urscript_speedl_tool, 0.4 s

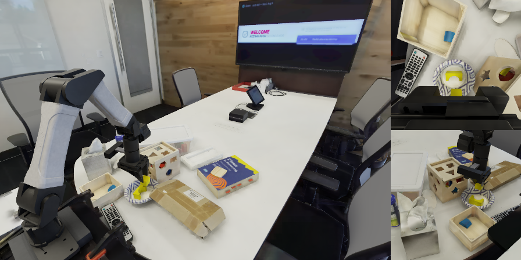R -229 538 629, -9 99 6, 31 -3 95, 26. Camera 640, -1 45 89, 100 2 0

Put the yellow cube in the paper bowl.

speedl(in_tool([-0.010, 0.015, 0.100, 0.03, -0.04, 0.02]), a=5)
rq_move(221)
